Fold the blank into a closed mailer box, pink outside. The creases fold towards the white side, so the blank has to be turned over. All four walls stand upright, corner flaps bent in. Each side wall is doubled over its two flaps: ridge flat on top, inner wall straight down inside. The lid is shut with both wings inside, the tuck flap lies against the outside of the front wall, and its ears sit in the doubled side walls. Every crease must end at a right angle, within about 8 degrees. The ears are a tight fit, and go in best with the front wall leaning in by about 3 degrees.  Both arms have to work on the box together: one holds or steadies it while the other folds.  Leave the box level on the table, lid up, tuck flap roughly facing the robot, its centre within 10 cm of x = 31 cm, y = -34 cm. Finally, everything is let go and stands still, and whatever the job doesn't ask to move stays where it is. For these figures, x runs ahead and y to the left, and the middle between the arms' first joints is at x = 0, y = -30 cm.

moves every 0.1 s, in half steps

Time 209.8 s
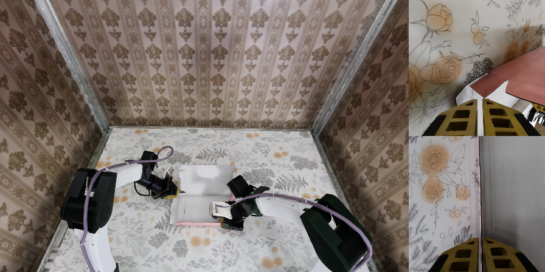C548 R515708325451587494501507600001 L473706354566575497575434500000

L514502482500500490500
L520500483499500488500
L522500486499500486500
L526500484500502483500
L523502481499502486500
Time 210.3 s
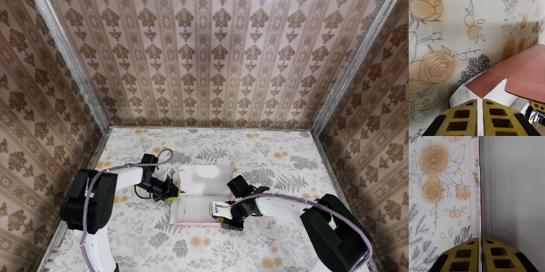C548 R515708325451587494501507600001 L475706352570572497572430500000

L526500484501502487500
L527500486499500488500
L525498487499500488500
L519498489499500491500
L513498491500500493500
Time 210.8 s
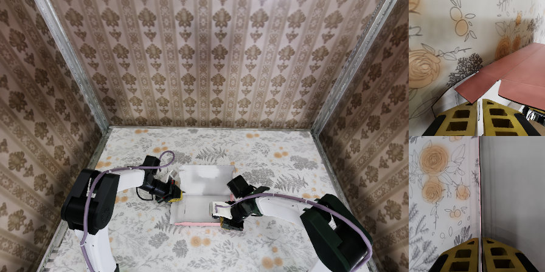C548 R515708325451587494501507600001 L478707351572569498569428500000

L510498490
L509498489
L508500487
L508498487
L507498490
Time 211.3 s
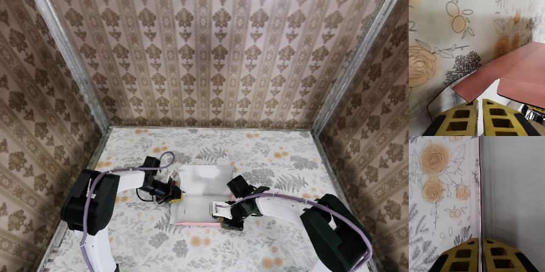C548 R515708325451587494501507600001 L478707350573568497568427500000

L504498495
hold
hold
hold
hold
L485500493
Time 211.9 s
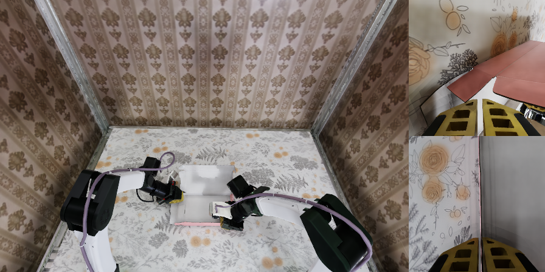C548 R515708325451587494501507600001 L479706350574567497567426500000

L473500487
L466500483
L464500484
L471502487
L481508487
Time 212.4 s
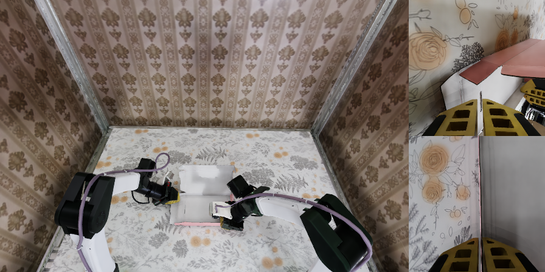C548 R515708325451587494501507600001 L475706349574567500567426499000

L487514485496504501500
L488518487494504502500
L486522488494502502500
L487528489494502502500
L486530488492500503500
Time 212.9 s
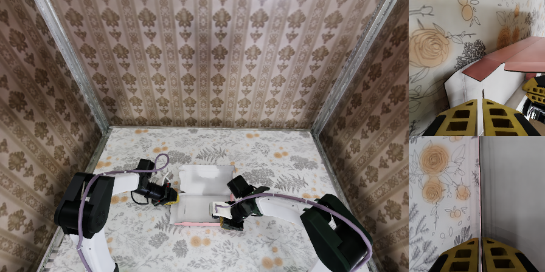C548 R515708325451587494501507600001 L474706348574567499567426497000

L489528488491500501500
L489526491492500503500
L491524494494500502500
L491524494494500502500
L491524494494500502500
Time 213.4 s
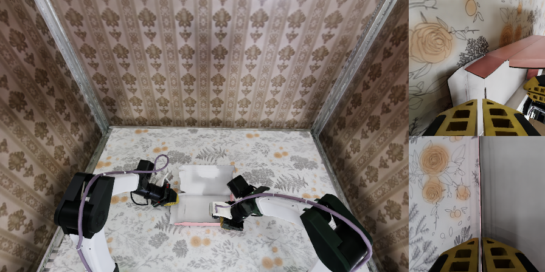C548 R515708325451587494501507600001 L474707348574567499567426498000

L491524494494502502500
L494520495
L498510497
hold
hold
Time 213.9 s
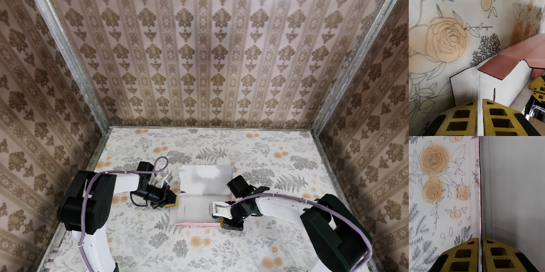C548 R515708325450587494501507600001 L473710347574567497567426499000

L487478509
L476456518
L468450545
L471450565
L483466549
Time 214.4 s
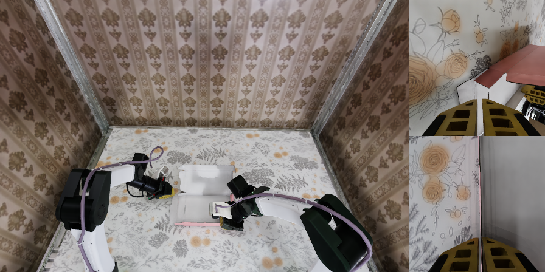C548 R515708325450587494501507600001 L468704356574567500567426497000

L499490536493502500500
L509502526490502500500
L513502535493500500500
L512498538
L516496526
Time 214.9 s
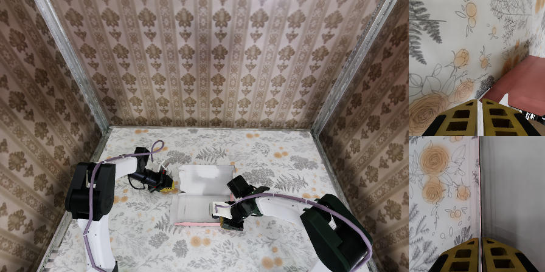C548 R515708325450587494501507600001 L468705363574568498568426498000

L521498515
L524502505
L527502507
L525502511
L525502514
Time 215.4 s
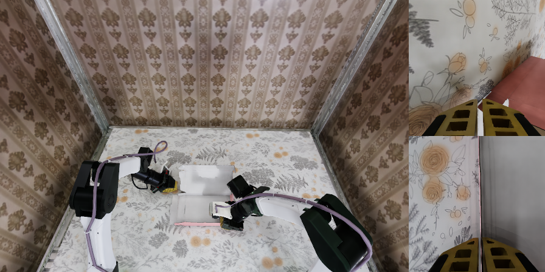C548 R515708325450587494501507600001 L471707363574568496568426500000

L524502517
L519498516
L513496515
L511494515
L509494513
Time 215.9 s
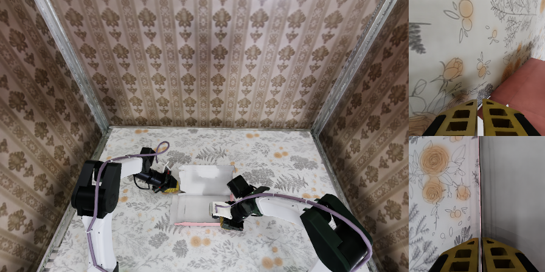C548 R515708325450587494501507600001 L472708363574568496568426501000

L509494513
L509494513
L508494511
L505496511
L501496509
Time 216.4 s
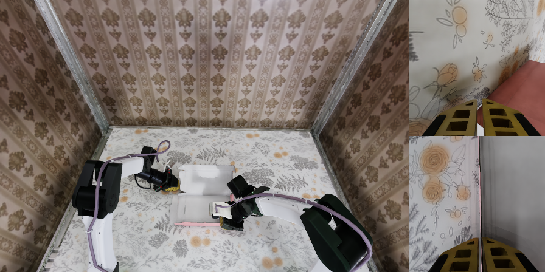C548 R515708325450587494501507600001 L474707364574567497567426501000

L499500506
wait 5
L498500494
L499500488
L500500483
L499500478
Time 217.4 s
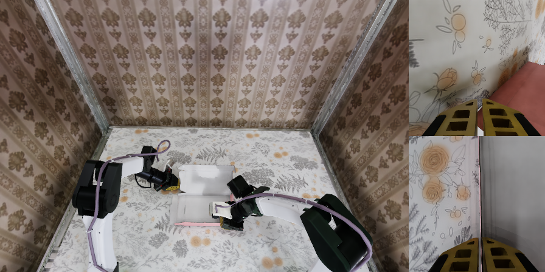C548 R515708325450587494501507600001 L474707365574567498567426500000

L501500470
L498496467
L499492468
L500484473
L500478476506500498500
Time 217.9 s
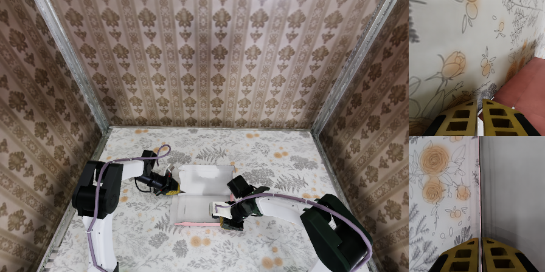C548 R515708325450587494501507600001 L474710361574567496567426502000

L500478473
L500478473
L501476474
L502478472
L502478472
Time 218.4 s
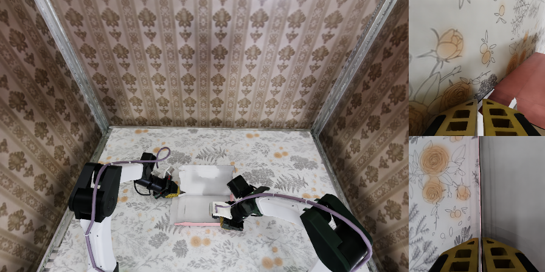C548 R515708325450587494501507600001 L474710357574567496567426502000

L499478471
L500478473
L504478475
L510478476
L510478480
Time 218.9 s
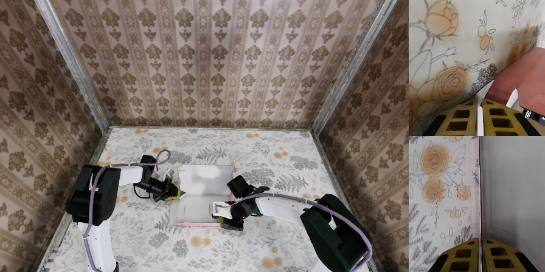C548 R515708325450587494501507600001 L474709354574567496567426502000

L510480480
L509480481
L507480483
L510480483
L511480485
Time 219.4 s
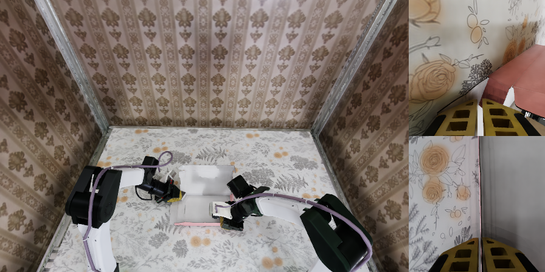C548 R515708325450587494501507600001 L477709352574567495567426502000

L511482485
L512482486
L512482486
L511482487
L505480489
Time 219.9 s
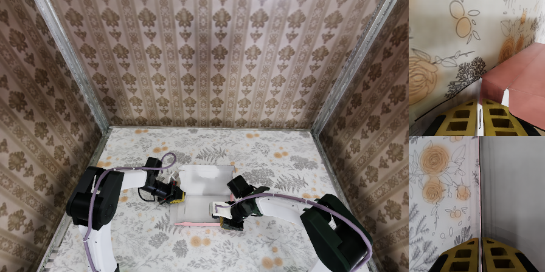C548 R515708325450587494501507600001 L480709351574567495567426502000

L501480492
L497482492
L496482491
L497482490
L497482490
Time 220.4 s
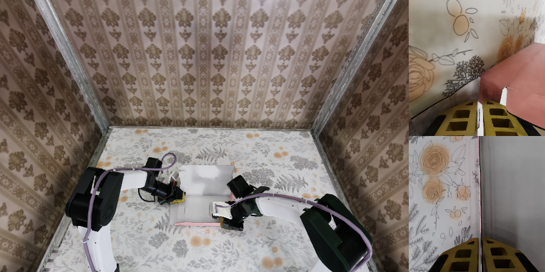C548 R515708325450587494501507600001 L480709351574567496567426502000

L498484494
L499490498
hold
L499502496
L499502498
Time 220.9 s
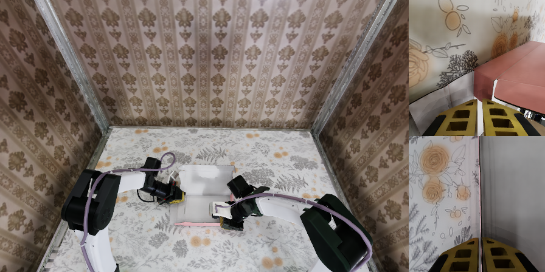C548 R515708325450587494501507600001 L479707350574567497567426500000

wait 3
L489490495
L476482488
L466476480
L459476473
L462474454
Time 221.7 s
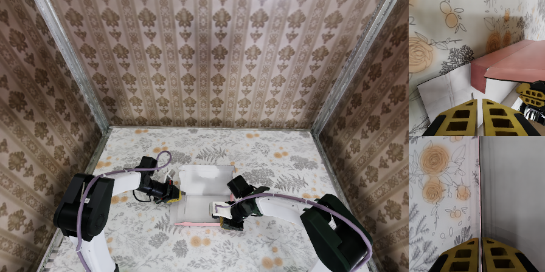C548 R515708325450587494501507600001 L476703349574567500567426498000

L471472432493504500500
L479468416491504501500
L481466415493504500500
L485480414493502500500
L489496412490502500500
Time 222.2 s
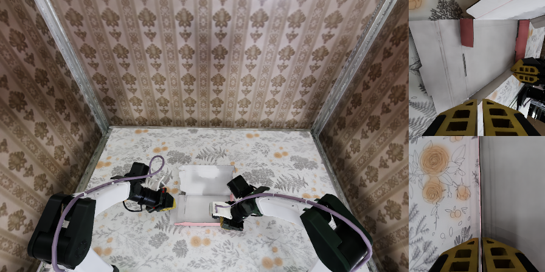C548 R515708325450587494501507600001 L473696336574567501567426496000

L493508409488502501500
L496508412488500501500
L499506412490500500500
L498504422491498501500
L497506445491498501500
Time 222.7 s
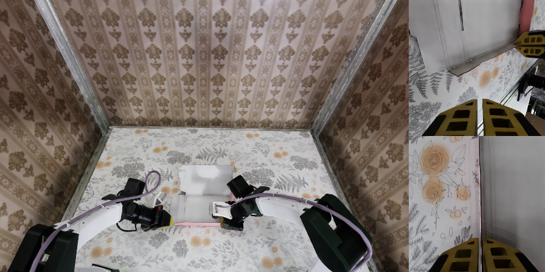C548 R515708325450587494501507600001 L472696320574567499567426497000

L501522470491498501500
L502536486491498501500
L504542492494498502500
L504534499
L504530502
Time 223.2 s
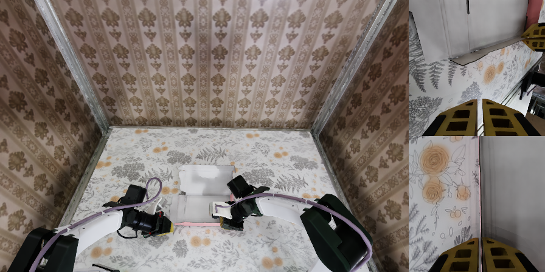C548 R515708325450587494501507600001 L472700317574567498567426498000

L504528505
L503532500
L502534499494500502500
L503532498494500502500
L504532499494500502500
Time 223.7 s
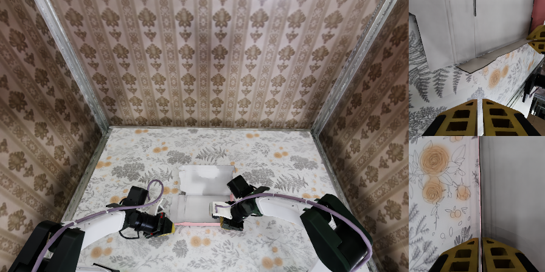C548 R515708325450587494501507600001 L473703317574567499567426498000

L503526498
L500522500
L499516498
L498516497494498502500
L498516497494498502500
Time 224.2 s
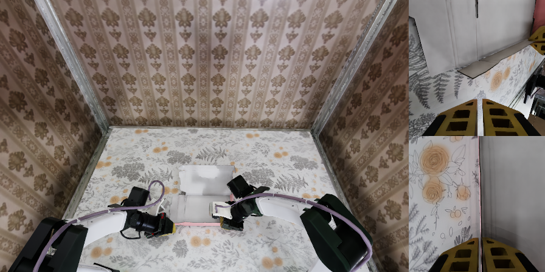C548 R515708325450587494501507600001 L473704317574567499567426497000

L498516494494498502500
L498512494494500502500
L498508497
hold
hold
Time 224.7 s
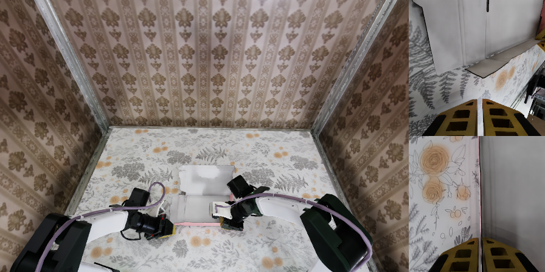C548 R515708325450587494501507600001 L473706317574568497568426500000

hold
hold
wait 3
L501498514
L503498528
L503496542
